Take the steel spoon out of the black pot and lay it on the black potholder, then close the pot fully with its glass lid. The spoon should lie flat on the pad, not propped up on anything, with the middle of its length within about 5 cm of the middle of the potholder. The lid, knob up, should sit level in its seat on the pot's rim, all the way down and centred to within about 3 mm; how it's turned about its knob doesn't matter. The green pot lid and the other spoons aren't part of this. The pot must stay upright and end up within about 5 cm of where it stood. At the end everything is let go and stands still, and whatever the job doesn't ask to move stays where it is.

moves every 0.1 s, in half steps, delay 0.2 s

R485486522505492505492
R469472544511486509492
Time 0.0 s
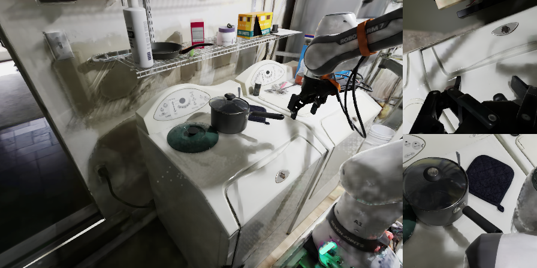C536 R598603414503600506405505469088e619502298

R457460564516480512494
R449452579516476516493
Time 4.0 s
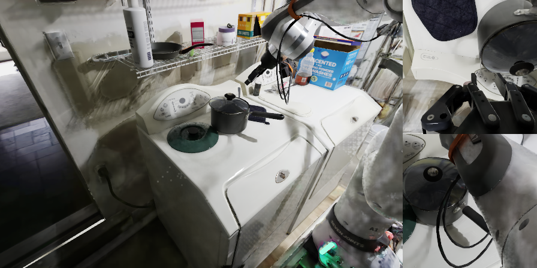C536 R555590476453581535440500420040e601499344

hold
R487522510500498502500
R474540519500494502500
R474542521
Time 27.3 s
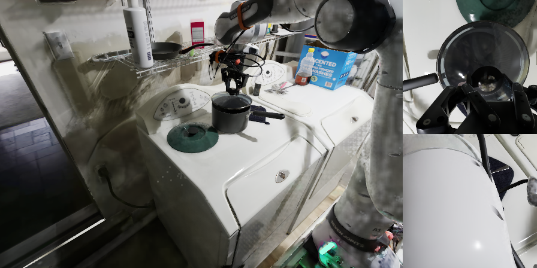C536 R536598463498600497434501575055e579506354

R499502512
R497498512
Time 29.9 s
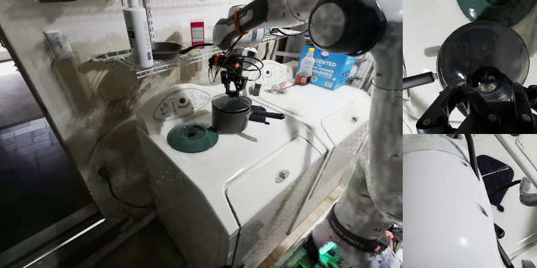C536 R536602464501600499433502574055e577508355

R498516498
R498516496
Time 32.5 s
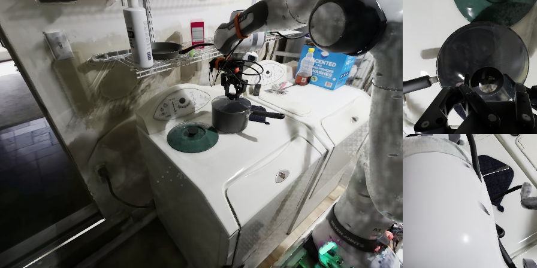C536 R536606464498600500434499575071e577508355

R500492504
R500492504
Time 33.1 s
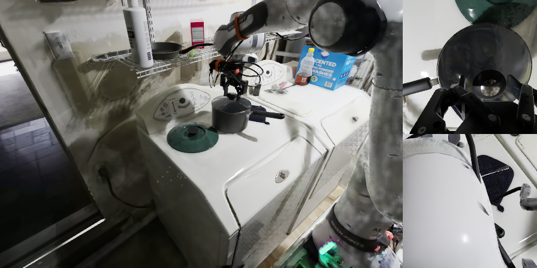C536 R536606464498600499433499574076e577508355

R502498500
R504476498498500498506
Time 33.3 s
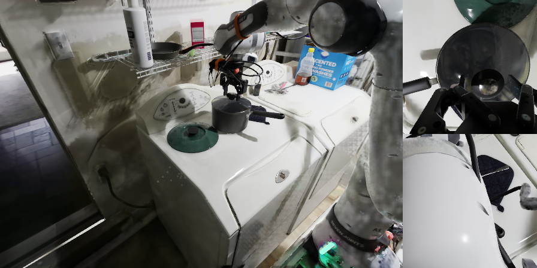C536 R535606464498600500433499574076e577508355

R506452497498500498506
R511426491498500498508
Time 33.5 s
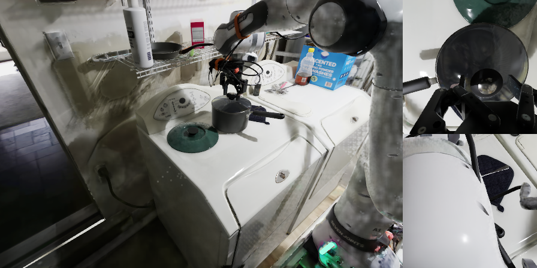C536 R535605464498600500433499574077e577508355

R518408484
R528396468500502498506
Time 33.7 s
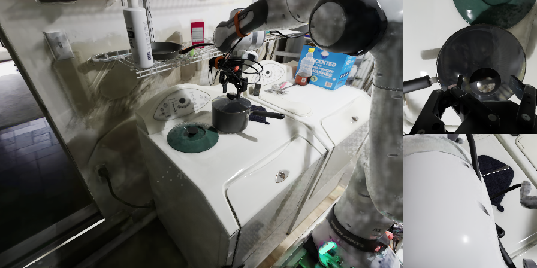C536 R535601465498600500433499574082e578507355

R535390457
R528422462500506496500
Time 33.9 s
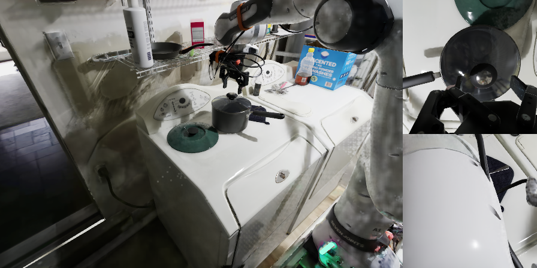C536 R536594464498600500432499573086e580506353

R518454470498506496500
R510486481498506496500
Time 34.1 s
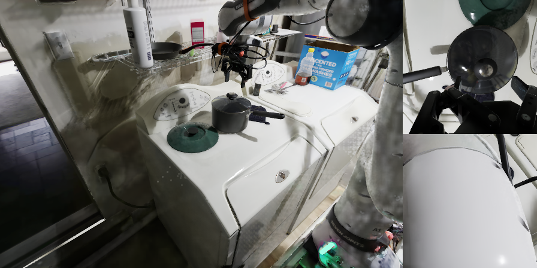C536 R538586462498600500431498573088e584504351

R504506487497506494500
R505512491499506494500
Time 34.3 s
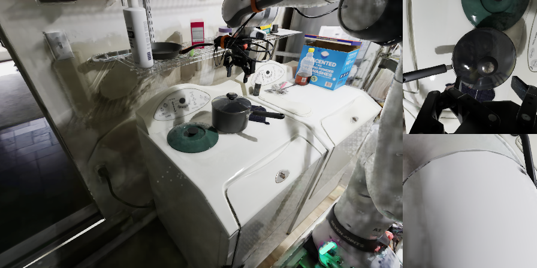C536 R539583460497600500432498573088e586503349

R503512492499506494500
R503510494500504496500
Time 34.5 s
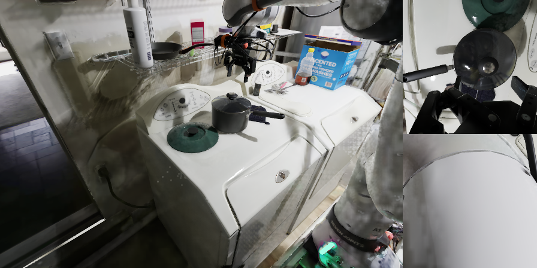C536 R539583460497600499432499573088e586502349

R504508498
R504504500
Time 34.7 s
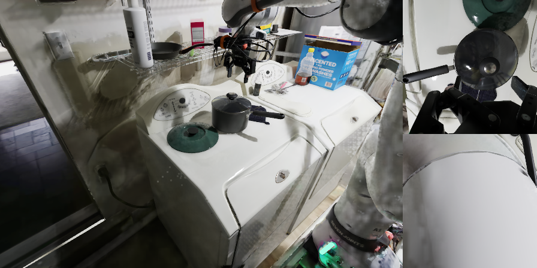C536 R539584459499600499433500574088e586502349

hold
hold
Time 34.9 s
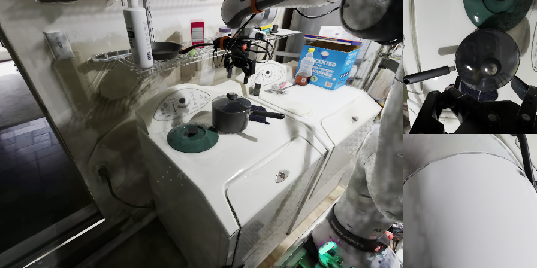C536 R540584459499600499433500574088e586502349

hold
hold
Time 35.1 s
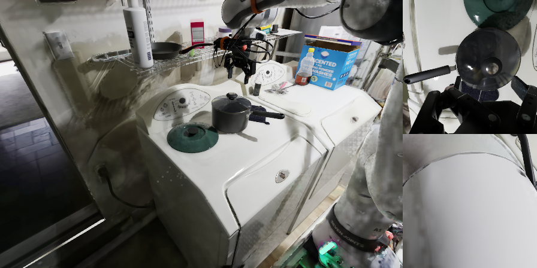C536 R540584459499600499433500575088e586502349

hold
hold
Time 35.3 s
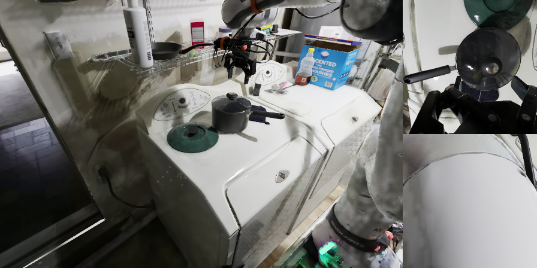C536 R540584459499600499433500574088e586502349

hold
hold
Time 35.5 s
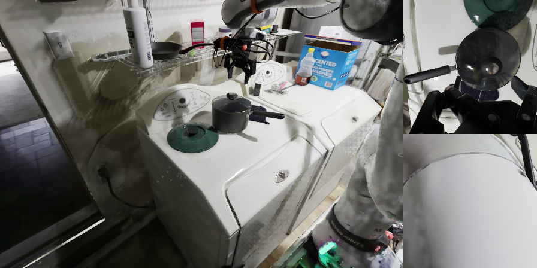C536 R540584459499600499433500574088e586502349

hold
hold
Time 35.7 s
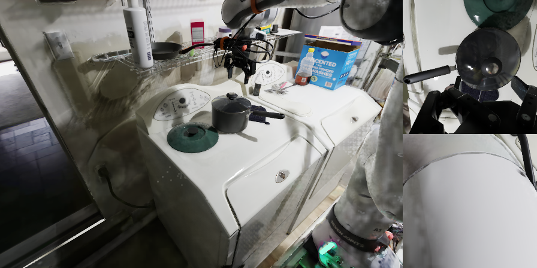C536 R540584459499600499433500574088e586502349

hold
hold
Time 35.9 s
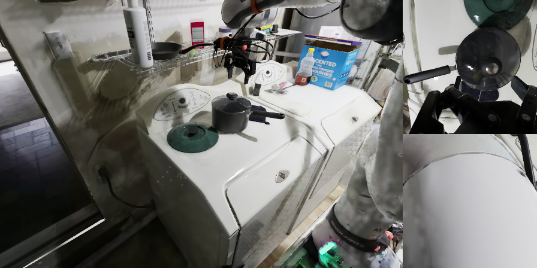C536 R540584459499600499433500574088e586502349

hold
hold
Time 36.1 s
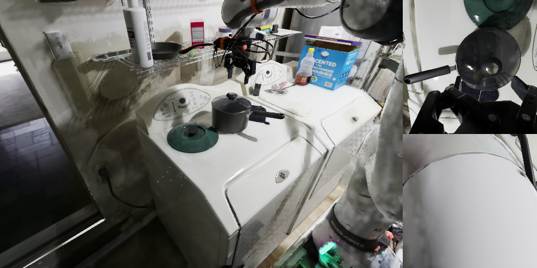C536 R540584459499600499433500574088e586502349

hold
hold
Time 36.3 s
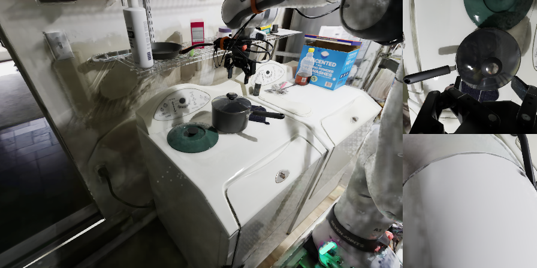C536 R540584459499600499433500574088e586502349

done
